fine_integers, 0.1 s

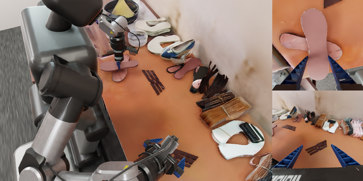R 239 -419 235, 75 29 -59, 36 -93 0, 101. L 282 251 51, 0 -2 -100, -31 -95 2, 67. Camera 10 -591 958, 25 54 -80, 91 -42 0
23906,-41950,23504,-26190,-4841,-13284,10100,28236,25071,5117,30790,-4935,88,6666

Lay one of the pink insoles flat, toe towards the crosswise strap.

23906,-41950,23504,-26190,-4841,-13283,10100,28271,23995,4915,30346,-6635,169,4500
